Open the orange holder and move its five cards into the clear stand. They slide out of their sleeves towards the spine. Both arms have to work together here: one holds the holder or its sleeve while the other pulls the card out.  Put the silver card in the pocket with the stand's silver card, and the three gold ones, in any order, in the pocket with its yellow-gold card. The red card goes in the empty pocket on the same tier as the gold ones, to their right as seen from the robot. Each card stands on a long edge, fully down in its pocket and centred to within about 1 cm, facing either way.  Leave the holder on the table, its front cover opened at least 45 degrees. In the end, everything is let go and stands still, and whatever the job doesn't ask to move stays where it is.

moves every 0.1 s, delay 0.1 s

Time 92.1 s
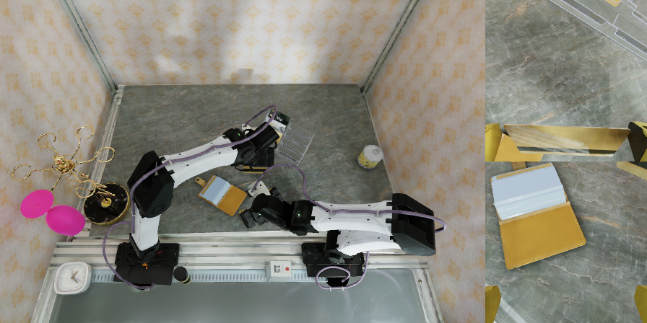C560 R514726335455573552575500566092 L517714370518589541598484491084

R467502508504475505500 L513469546531512497490
R470502507504478505500 L512469546530511497490
R473501506504483505500 L513468549529510496490
R476502506504487505500 L511470552529509496490
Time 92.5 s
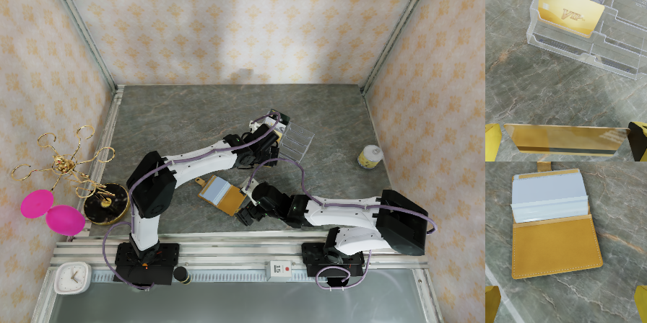C560 R509729337446573542561500579092 L523713377527579554595486473084

R478503506504490505500 L511475555528508497490
R480504508504491506500 L512481555527507498490
R482505508504493506500 L513487553525507499490
R484504508503494505500 L511492548522506500490
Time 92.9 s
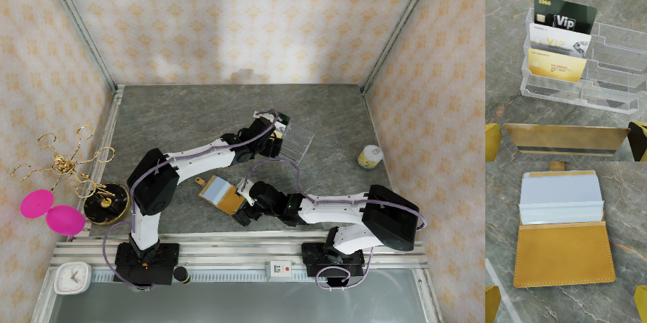C560 R505732338443572539556500583092 L527709389536566566591489460084

R484502507503495505500 L509491542519505500490
R486498507503495505500 L506487531515503499490
R487498507504496506500 L506485528514503498490
R488498507504496505500 L506483527513502497490
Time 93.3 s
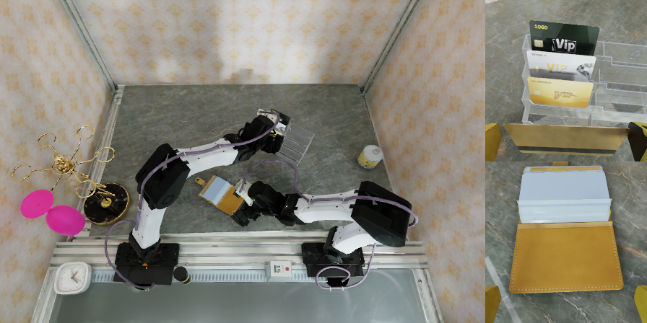C560 R504734338442572537554500584092 L530712397539559570589496454084

R489500506503497505500 L506485528513502497490
R490501506503497504500 L504487528512501497490
R491500506503497504500 L504485527511501497490
R491500505503497504500 L504482527511500497490
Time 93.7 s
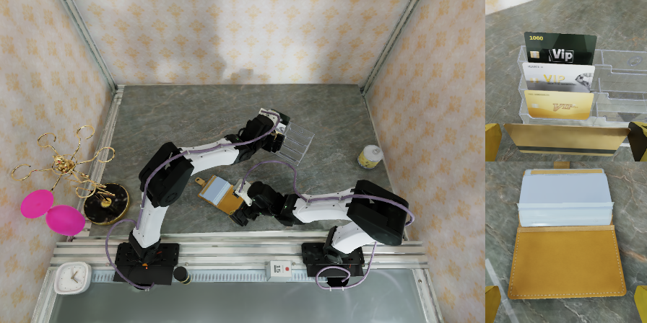C560 R503735339441571537553500585092 L531713400542556572587498451084

R492500505503497504500 L505480527511500496490
R492500505502497504500 L505480525511500496490
R492499505502497503500 L503481522510500496490
R492498505502497503500 L501481520509499497490
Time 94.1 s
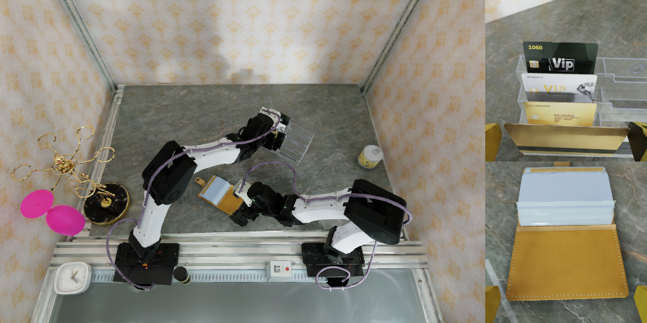C560 R503736339440571537553500585092 L532713403543554573586499450084

R492498505503497503500 L500481519509499497490
R492497505503497503500 L499481518508498497490
R492497505503497503500 L499482518508498497490
R493496505502497504500 L499482518507498497490
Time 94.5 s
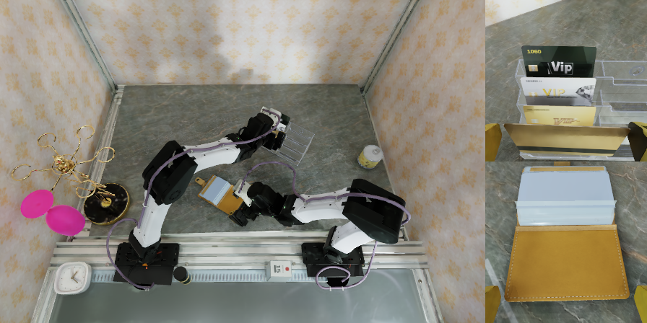C560 R503737339440571537553500585092 L533713403544552573586500449084

R493496503502498503500 L499484515506498497490
R495496502501499503500 L499488510505499498490
R497498500 L500494504503499499490
hold
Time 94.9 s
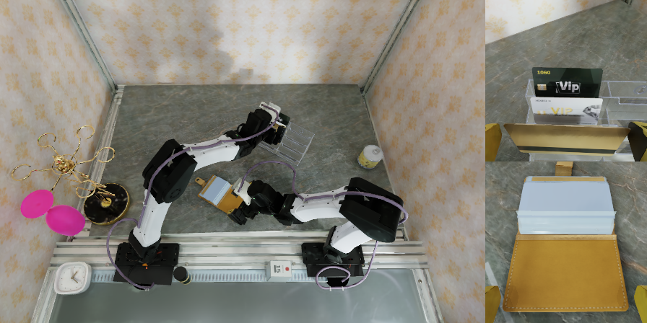C560 R501736340437569537551500586092 L533709407545547576586500449084

hold
L499502500
L499503500
L499502499
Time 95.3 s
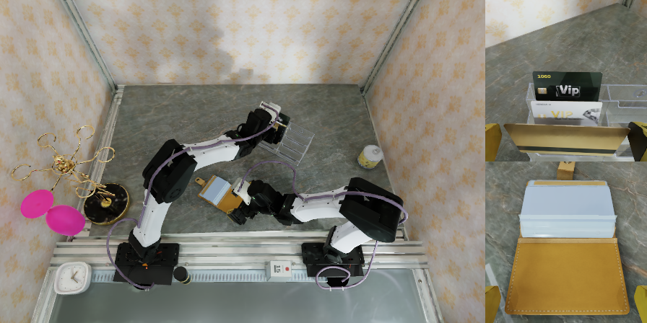C560 R501735340437568537551500586092 L533708408545546577586500449084

R501502500
hold
hold
hold
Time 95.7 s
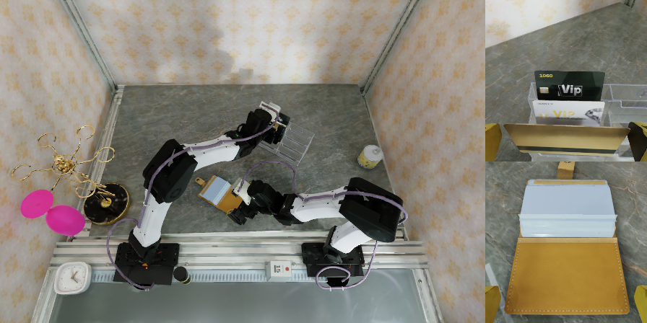C560 R501736340437568537551500586092 L533708408544546577587501450084

hold
L501504501
L503508504
L504511505
L506512506499500500490
L505506504
L505501504
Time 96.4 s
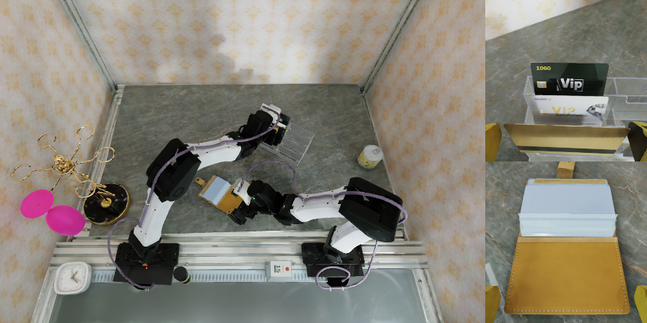C560 R501736340437568537551500586092 L533713409543548576587502450084

L504500504
L504501504
L504504505
L504505505
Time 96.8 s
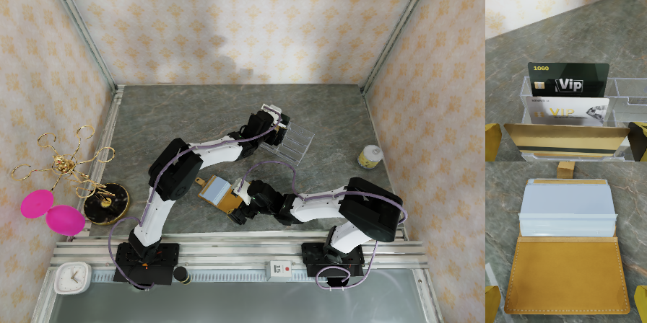C560 R501736340437568537551500586092 L534714409543548576587502450084

L504503505
L503500504
L502497503
L502495503
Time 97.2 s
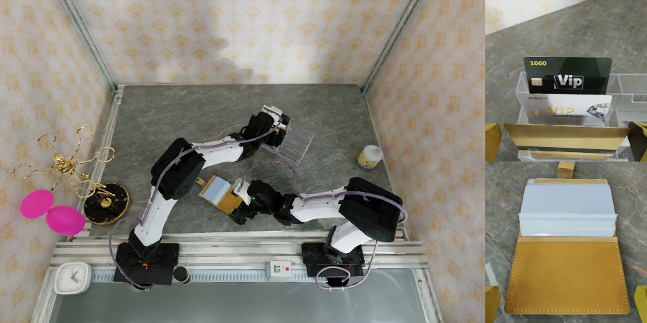C560 R501736340437568537551500586092 L534716410543549576587502450084

L502495503
L502496503
L501498502
hold
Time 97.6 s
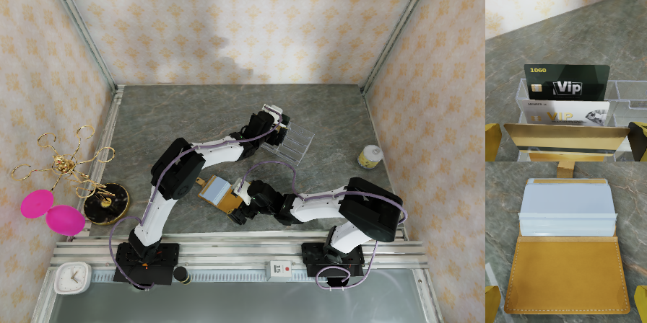C560 R501736340437568537551500586092 L535714410543547577587501450084

L499503500
L499503500
L499502500
L499502500
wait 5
L500506499
L500510499
L499514499
L499516498
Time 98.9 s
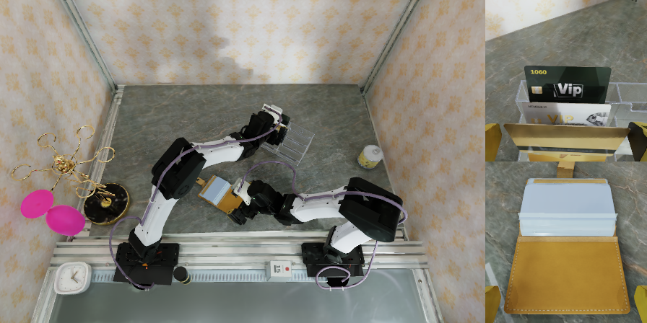C560 R501736340437568537551500586092 L535715411544546577587501450084

L498515497
L497515496
L497515496
L497514496
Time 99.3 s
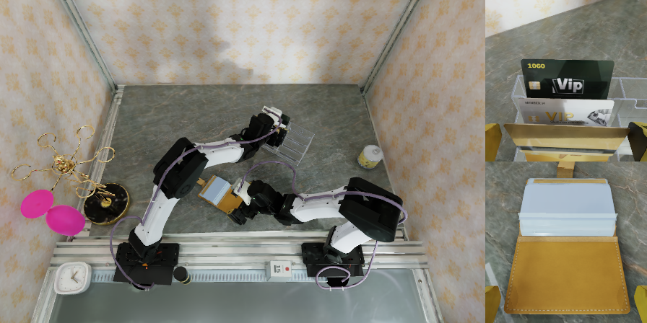C560 R501736340437568537551500586092 L535718411544546577587501450084

L497515496
L497515495
L497513495
L498511496
